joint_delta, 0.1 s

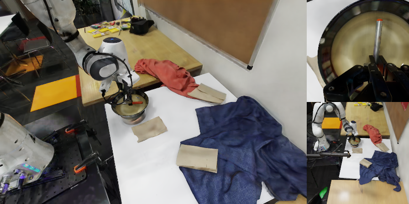R joints 11 23 -1 -143 0 166 40, 454 84 103, 0 0 -100, 51 86 0, 13. Camera 299 -502 683, 32 63 -71, 85 -52 -9

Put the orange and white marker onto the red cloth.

R502487498497499490501487
